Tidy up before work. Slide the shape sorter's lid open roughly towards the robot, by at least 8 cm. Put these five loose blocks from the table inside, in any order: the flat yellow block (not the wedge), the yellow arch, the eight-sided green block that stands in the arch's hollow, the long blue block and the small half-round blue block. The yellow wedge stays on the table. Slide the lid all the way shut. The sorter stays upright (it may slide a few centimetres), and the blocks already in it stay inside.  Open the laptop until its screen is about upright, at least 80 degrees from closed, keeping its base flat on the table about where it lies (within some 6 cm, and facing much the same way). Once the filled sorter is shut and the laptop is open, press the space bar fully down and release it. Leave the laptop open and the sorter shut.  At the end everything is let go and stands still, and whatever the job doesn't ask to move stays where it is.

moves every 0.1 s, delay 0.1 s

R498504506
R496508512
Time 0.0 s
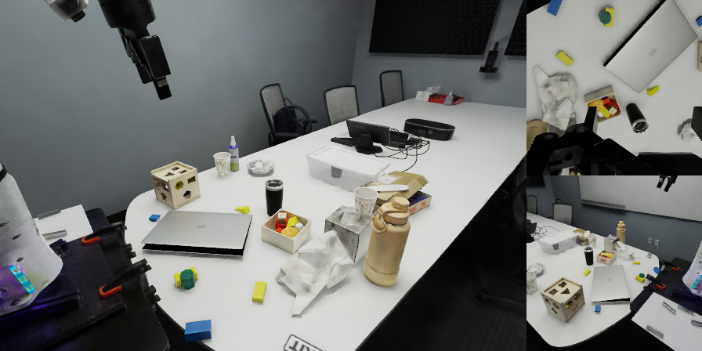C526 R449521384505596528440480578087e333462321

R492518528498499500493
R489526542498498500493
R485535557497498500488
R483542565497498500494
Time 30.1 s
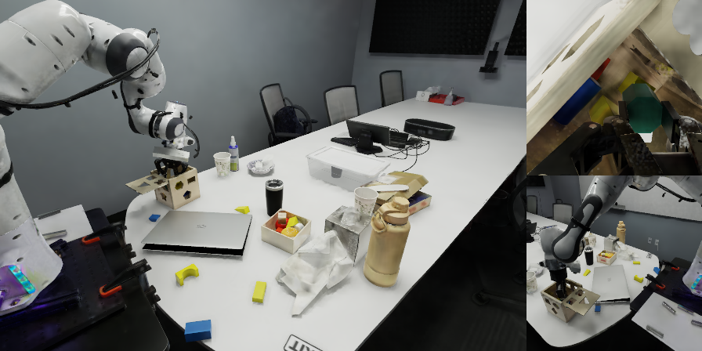C526 R394637516476597498404476489039e406500424

hold
R499500498
R498500498
R498500499
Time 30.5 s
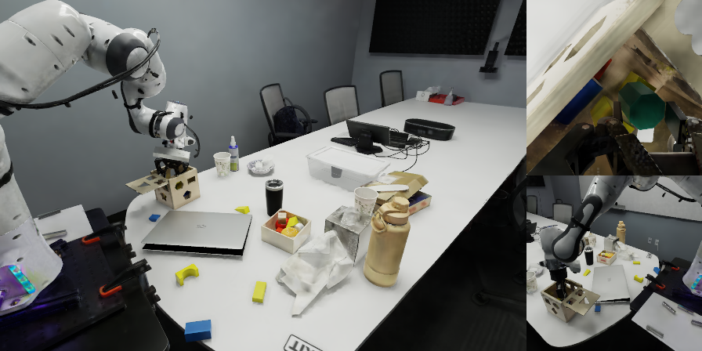C526 R394636515476597497404476489046e407500424

R498499500
R498499501
R498499501
R498500501
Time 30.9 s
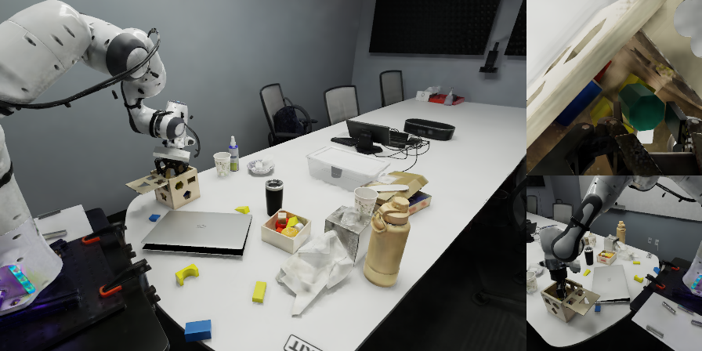C526 R394636515476597497404476489046e407500424

R501490501
R504481500
R507462500
R511446499
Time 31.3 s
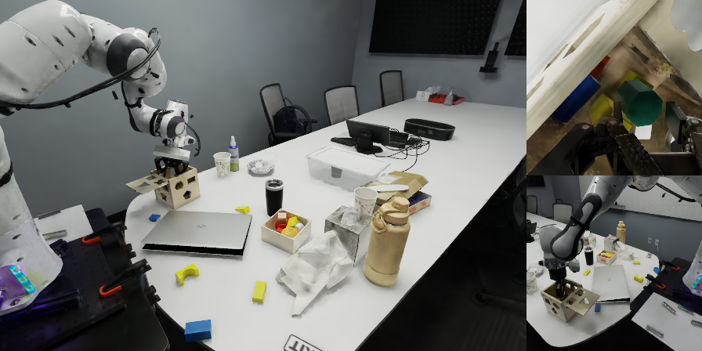C526 R394635516475597497404475489046e407499423

R512432498499505498500
R513426495498509497500
R515447470496519495500
R517471445494527494500
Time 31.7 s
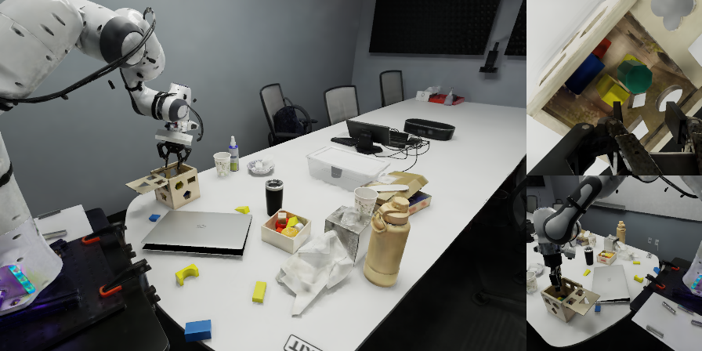C526 R399618519475597498403475493046e407490419

R522492420492530494500
R528502408492530493500
R530503403493529494500
R530500403494528494500
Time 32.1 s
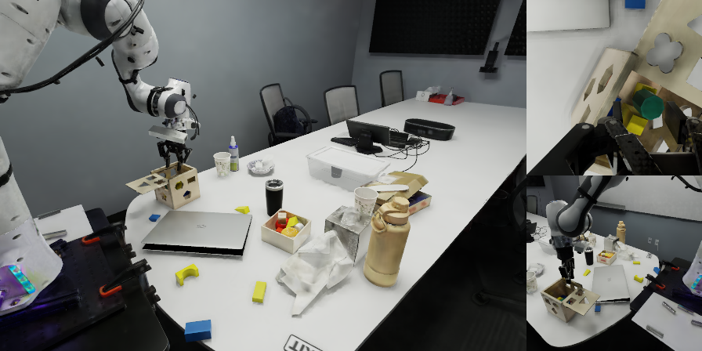C526 R405616502478598496404480520046e406479412

R529497404495528494494
R528496404495527493494
R527495405495527493495
R526495406495527493500
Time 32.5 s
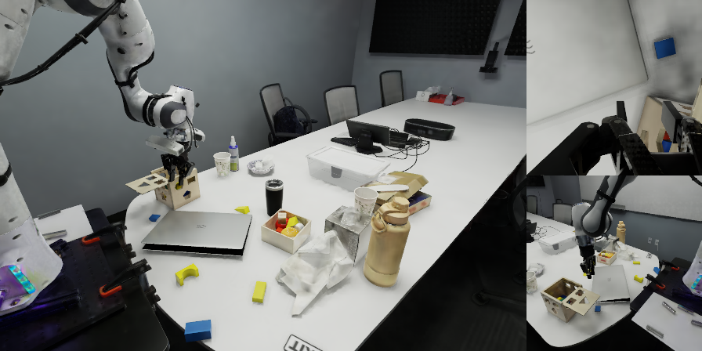C526 R415619477481598494411485544039e406470403

R526496408496527494500
R526498409496527494500
R526501410496525494500
R525505411496523495500
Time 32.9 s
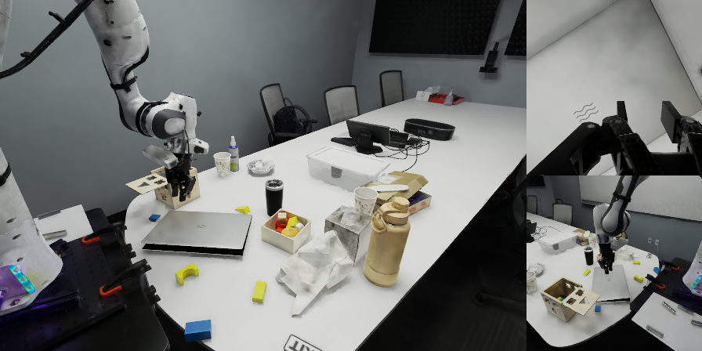C526 R424621452483598492424492564038e405463395

R524510414497520495500
R523514416498518496500
R523520419499515496500
R523525421499512497500
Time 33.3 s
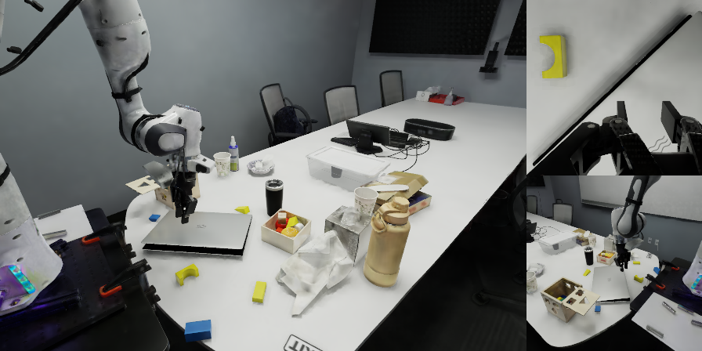C526 R433626427484598490437497577038e409462390

R521527429500509497500
R519528436500507498500
R514522451500505498500
R510516464500504498500
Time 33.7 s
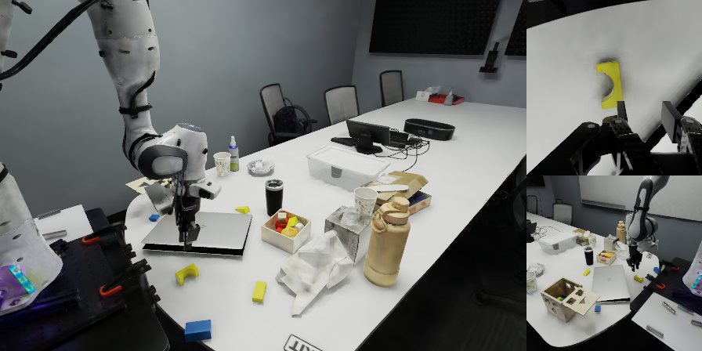C526 R440634407483598490444499583038e416465386

R505508479500502497500
R503502489500501497500
R501498495
R502497496
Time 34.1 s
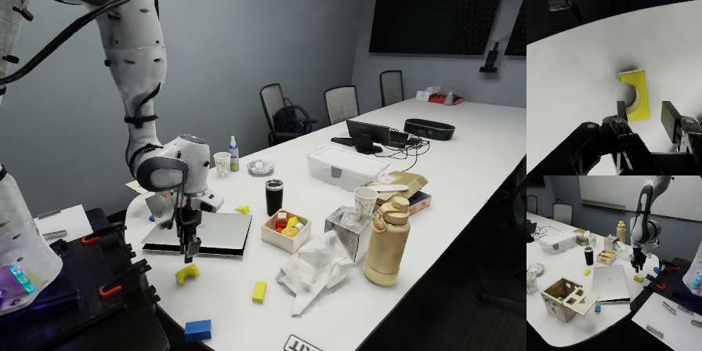C526 R441638401483598490446499584038e420468386

R502497496
R502497496
R500497495
R498497496
